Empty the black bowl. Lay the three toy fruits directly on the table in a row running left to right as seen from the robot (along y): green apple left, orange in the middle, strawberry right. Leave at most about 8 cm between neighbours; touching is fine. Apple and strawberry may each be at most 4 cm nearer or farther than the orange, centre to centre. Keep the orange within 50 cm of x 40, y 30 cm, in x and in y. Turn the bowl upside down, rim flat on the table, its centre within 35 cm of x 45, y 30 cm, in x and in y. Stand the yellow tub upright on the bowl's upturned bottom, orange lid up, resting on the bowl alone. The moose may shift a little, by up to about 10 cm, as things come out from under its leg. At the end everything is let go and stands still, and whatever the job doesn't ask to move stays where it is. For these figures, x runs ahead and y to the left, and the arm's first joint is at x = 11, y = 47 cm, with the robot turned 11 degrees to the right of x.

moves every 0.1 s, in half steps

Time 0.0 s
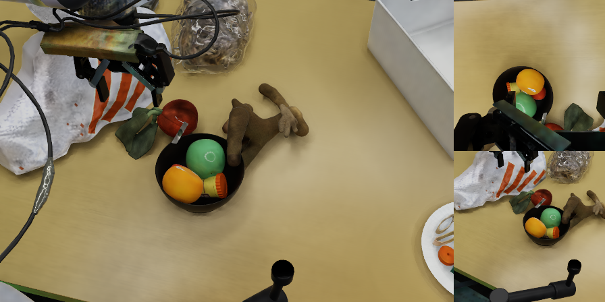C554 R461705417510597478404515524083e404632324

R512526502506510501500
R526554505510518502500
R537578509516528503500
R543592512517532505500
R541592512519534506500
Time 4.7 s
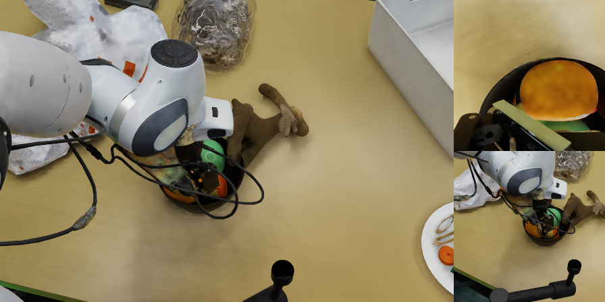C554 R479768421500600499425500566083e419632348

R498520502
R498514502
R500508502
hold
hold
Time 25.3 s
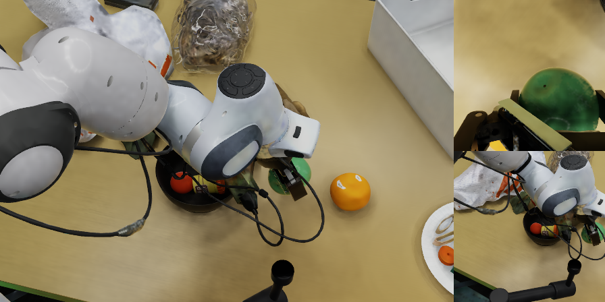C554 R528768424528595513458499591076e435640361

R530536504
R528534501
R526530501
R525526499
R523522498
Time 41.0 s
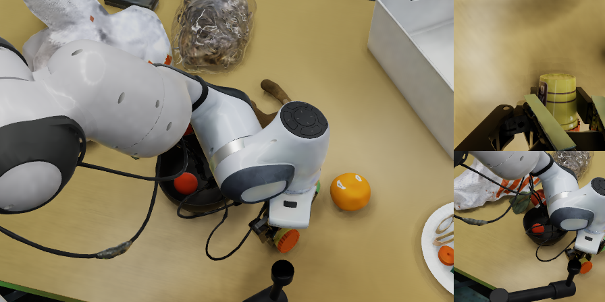C554 R521775399496600502578502563040e437640359

R511526496
R511522496
R511520496
R511520496
R511520496
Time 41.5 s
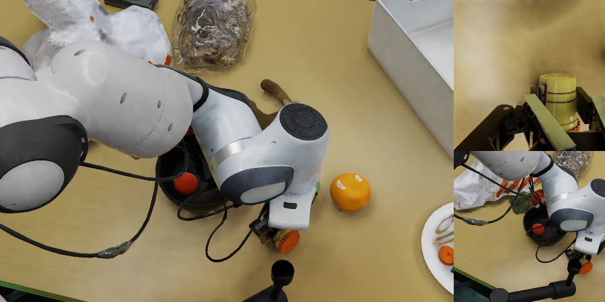C554 R522776399497600503577501564040e438640359

R509518494
R505512495
R502506498
hold
R500496502
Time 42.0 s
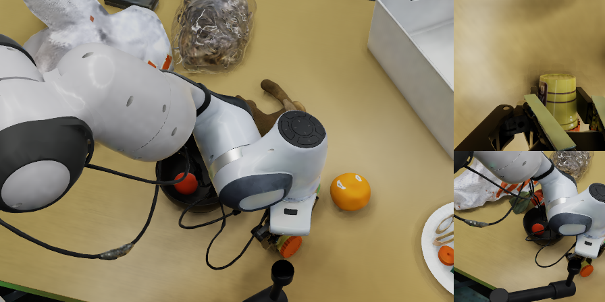C554 R523779398498600503576499564040e439641360

hold
hold
hold
R500498500500500502516
R500498500500500502516
R500498500500500502516
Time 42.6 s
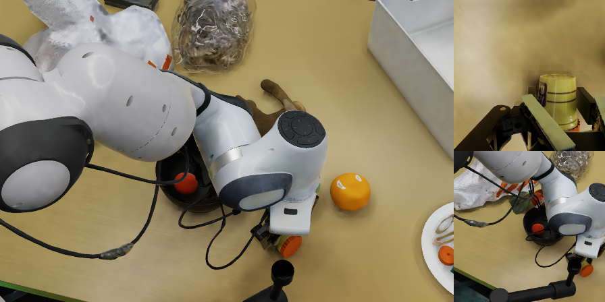C554 R523779398498600503576499564048e439641360

R500498500500500502511
hold
hold
hold
hold
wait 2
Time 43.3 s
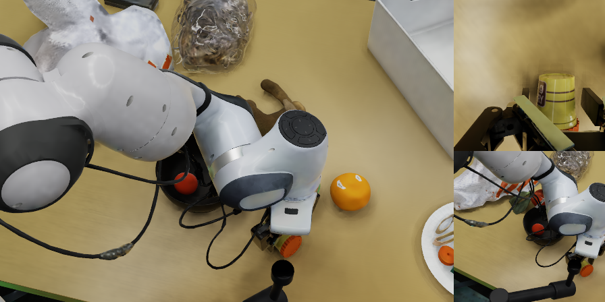C554 R523779398498600503576499564056e439641360

hold
hold
R500468498
R500436498
R498394498
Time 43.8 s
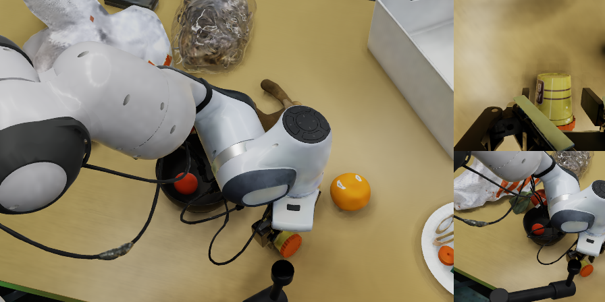C554 R523775399496600504576500565056e437640358

R494362497498496498500
R473364511500484502500
R451380525501474506500
R433422540502462511500
R426458549504454513500
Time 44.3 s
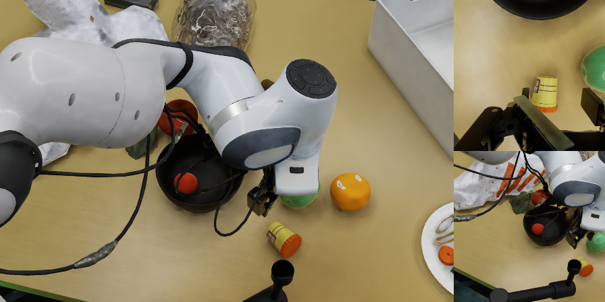C554 R517752403491599506566501575056e428635349

R425486555504452513500
R426502559506452513500
R427506562505452515500
R429504562505452515500
R431504564507450516500
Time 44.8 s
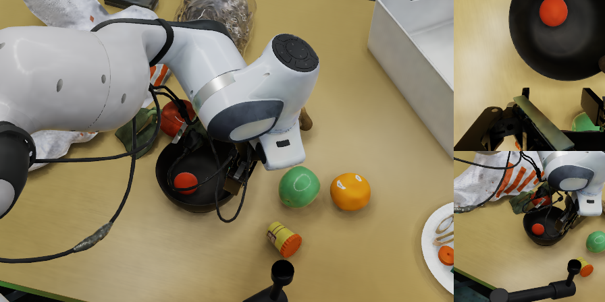C554 R502751414479597506539503592056e426634350

R433508565507450516500
R433518563505452515500
R438528560504456513500
R455528545502468509500
R465536534501476506500
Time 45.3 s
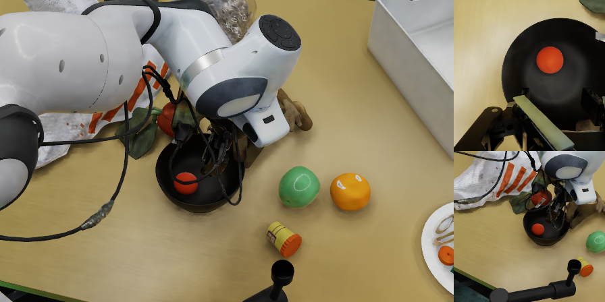C554 R489752424468595504511500599056e427635354

R473540525501482504500
R476540520499486504500
R478540518499488504500
R485534515498492502500
R490532512
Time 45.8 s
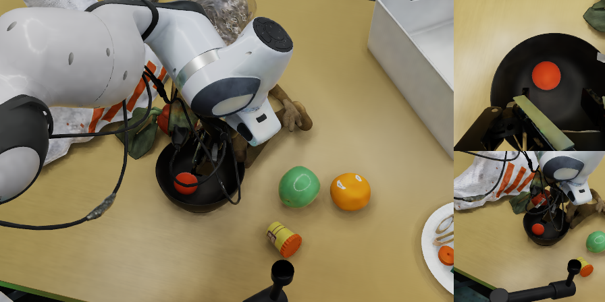C554 R484757427465594501502499600056e428636357

R494530509
R497530507
R497532507500500498500
R497534507
R499534508
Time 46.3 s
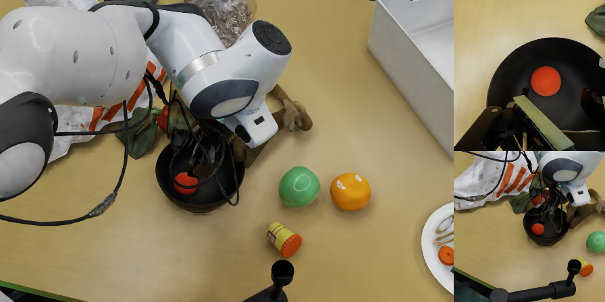C554 R482759428463593501501499600056e429637358

R501530506
R503526507499500494500
R505522505500502492500
R505522505500502492500
R505522505500502492500
R505522505499502494500
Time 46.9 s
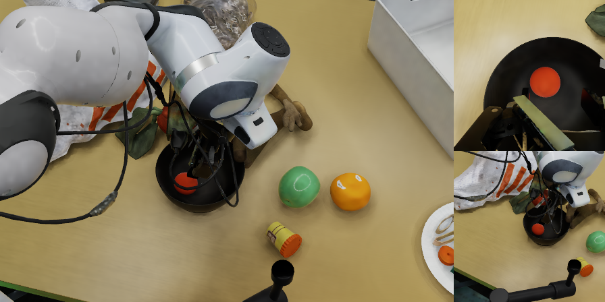C554 R482760428463593501500499600056e429637359

R504518503499502494500
R502514500
R502506498
R503500496
R503498496
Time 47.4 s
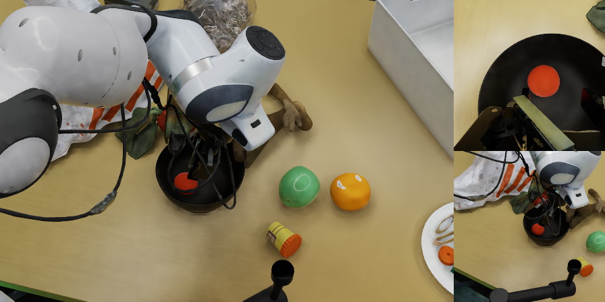C554 R482763429465594501500499600056e429637360

R503496496
R503496496
R501496496
R501496496
R500496498
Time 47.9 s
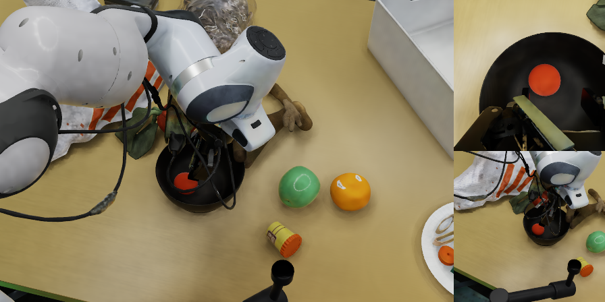C554 R482763429465594501501499600056e429637360

R500496498
R500496498
hold
hold
hold
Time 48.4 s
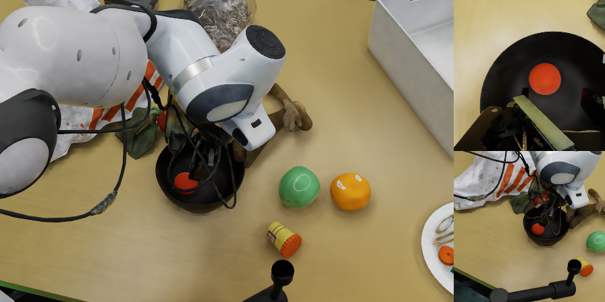C554 R483762429466594501501499600056e429637360

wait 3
R493518497500496502500
R487538495500490502500
R483554495500486502500
R486564497500484500500
R492558500502486498500
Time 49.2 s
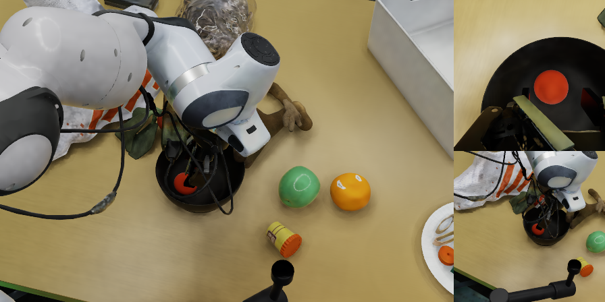C554 R480767427465594498497501600056e430638361

R495554503502488498500
R495546505502490498500
R495542507502492500500
R497538507504492501500
R499530508504494501500
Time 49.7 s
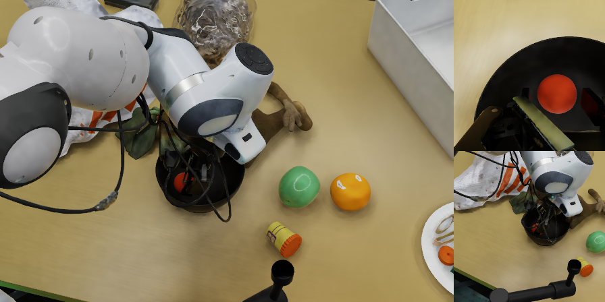C554 R478773426465594496494502600056e431639364

R499528508504494501500
R496528509504496501500
R496530509504496499500
R496532509506496501500
R496528509506496501500
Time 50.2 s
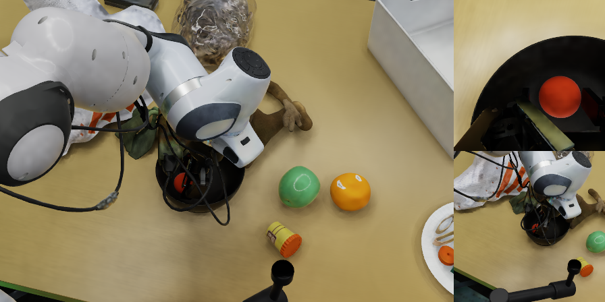C554 R478776426466594496493502600056e431640365

R498522512506496501500
R498518512506498501500
R499514514506498501500
R500514512506498501500
R500514512506498501500
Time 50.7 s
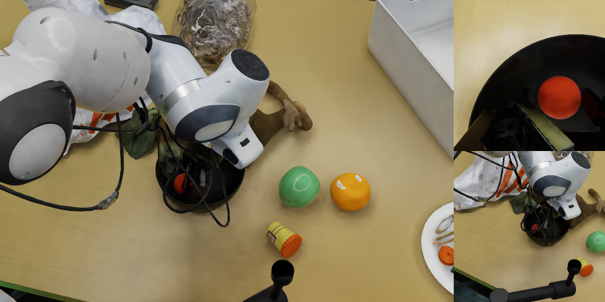C554 R478777426466594496493502600056e432640365

R498512512
R499510508
R501506504
hold
hold
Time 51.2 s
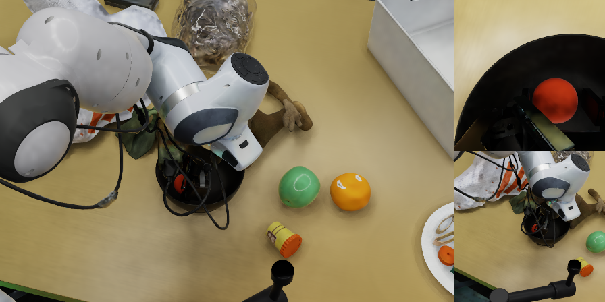C554 R477779427466594498492500600056e432641366

R502496500
R502496500
R500496502
R500496502
R500496502
R502496500
R502496500
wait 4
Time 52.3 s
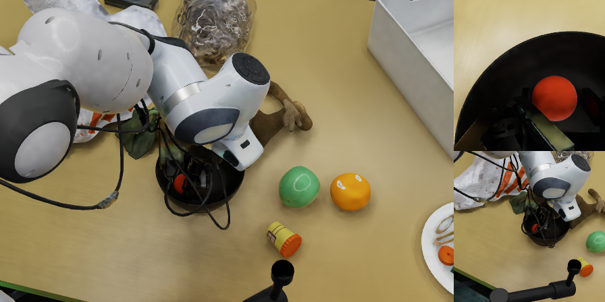C554 R478779428466594498492499600056e432641366

R498498498500500502460
R498498498500500502460
R498498500500500502460
R498498500500500502460
R496498499500500502460
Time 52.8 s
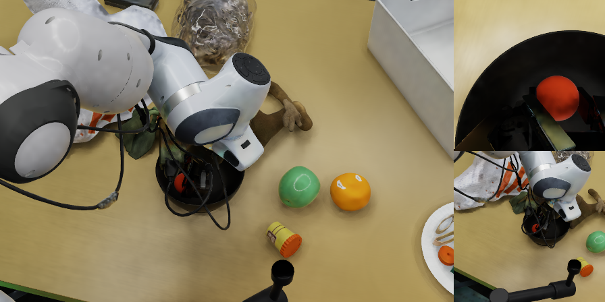C554 R478779428466594498492499600042e432641366

R496498499500500502460
R496498499498500502460
hold
hold
hold
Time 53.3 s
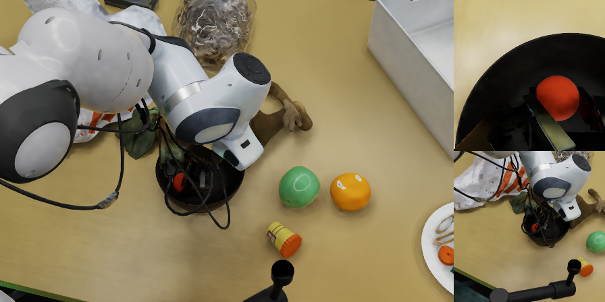C554 R477778428465594498492499600042e432641366

hold
R510474500
R520450500
R536410501
R549380497
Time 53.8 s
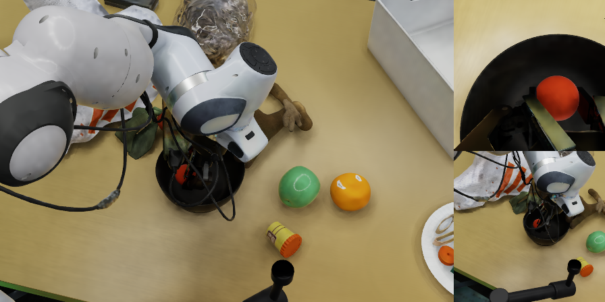C554 R479771429463593498492499600042e432640364

R569368492497502493490
R581368489498504491490
R592404487496506491490
R599440484494506489490
R603470485492508488490
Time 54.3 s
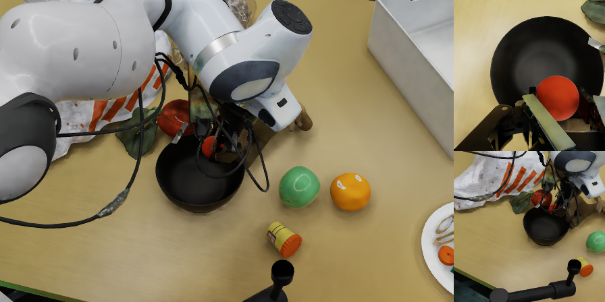C554 R494749428467594501494497600042e430637359

R604492487492508488490
R608506490492508488490
R612514490492508488490
R585518491492506490490
R587518492492504490490
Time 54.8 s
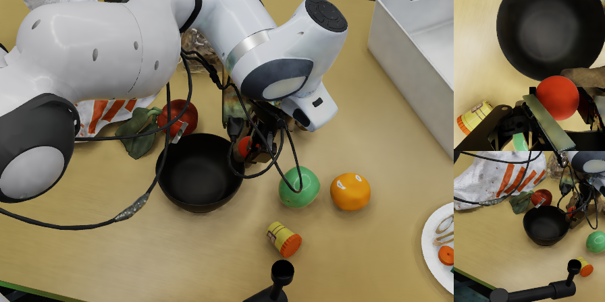C554 R510747426473596502500497600042e435640361

R593516493492504488490
R607512492492506486490
R587512492494504489490
R591514491494504489490
R595516491492504488490
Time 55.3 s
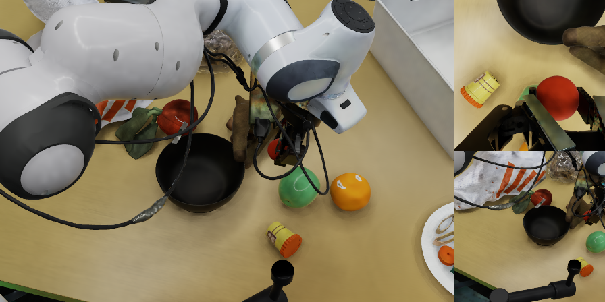C554 R523747425478597503504498600042e440644365

R607514492492504486490
R589516492494502489490
R591516493494504489490
R597516492494504489490
R609514492494504487490
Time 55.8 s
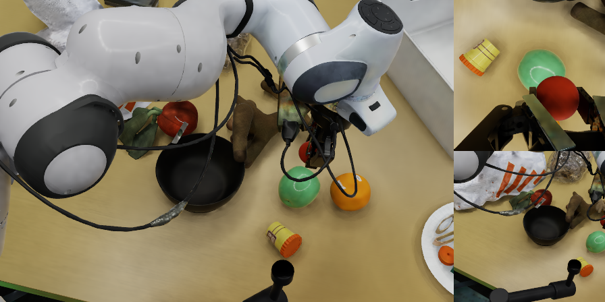C554 R538748424483599503508499600042e446648368

R589514494494502491490
R591514495494502491490
R597514494494504489490
R607514494494504487490
R587514494494504491490
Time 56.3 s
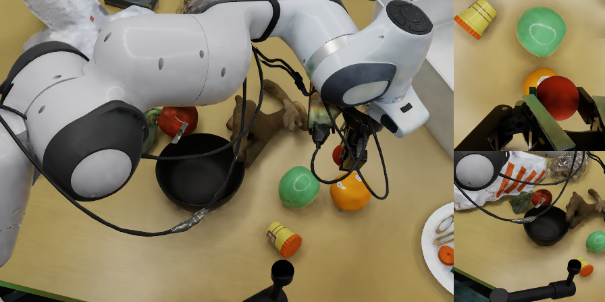C554 R553748422490599502512499599042e453655371

R589518494494504491490
R594520495496504491490
R607520495496506489490
R586520498496506491490
R581540501496506491490
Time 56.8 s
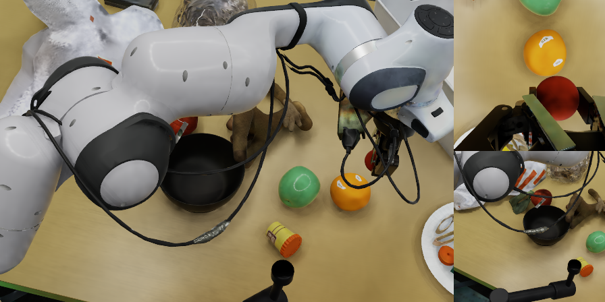C554 R567749420495600501515500599042e461663372

R577558504498506491490
R579572504498506491490
R568590505498506491490
R555600508500506492490
R543598512500504492490
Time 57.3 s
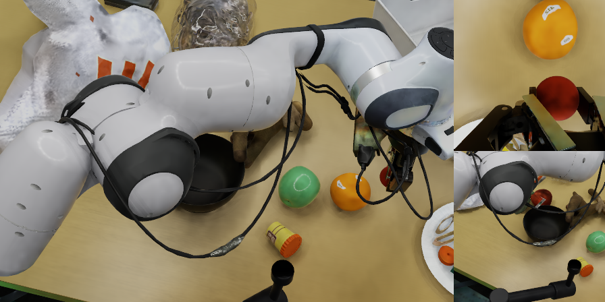C554 R574761418496600500517501599042e467673374

R534574513501504492490
R528562513501502492490
R526552513501502492490
R524550511501502492490
R522548512503502494490
